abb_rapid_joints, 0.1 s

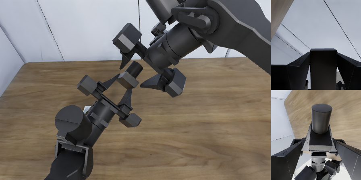R joints 46 103 121 -69 -18 71, 267 103 241, 20 64 -74, -25 -70 -67, 65. L joints -13 47 16 40 16 -141, 294 135 187, 87 -47 15, 27 71 65, 40. Camera -62 65 551, 67 8 -74, 4 -100 -6
T_ROB_R: MoveAbsJ [45.9,103.3,121.2,-69.3,-17.5,71.3], vmax, fine, tool0;
T_ROB_R: g_MoveTo 64.6;
T_ROB_L: MoveAbsJ [-12.6,47.2,15.8,40.5,15.7,-141.0], vmax, fine, tool0;
T_ROB_L: g_MoveTo 39.7;

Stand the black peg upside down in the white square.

T_ROB_R: MoveAbsJ [45.2,102.4,121.8,-70.9,-18.0,70.1], vmax, fine, tool0;
T_ROB_R: g_MoveTo 64.5;
T_ROB_L: MoveAbsJ [-12.2,45.3,17.1,35.4,15.2,-138.6], vmax, fine, tool0;
T_ROB_L: g_MoveTo 0.0;
